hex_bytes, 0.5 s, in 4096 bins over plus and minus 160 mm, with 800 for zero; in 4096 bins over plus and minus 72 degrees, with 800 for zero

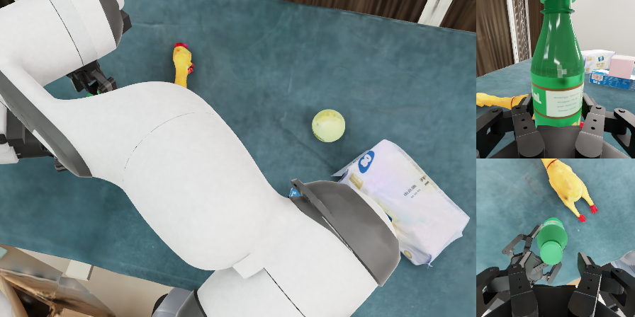R -238 778 499, 1 100 -2, 74 -2 -67, 56. L -249 916 503, 97 15 16, 17 0 -99, 55. Camera 1037, 0 90 44, 100 0 0

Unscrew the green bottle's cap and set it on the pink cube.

80580484480080080058C800800800800800800D2C
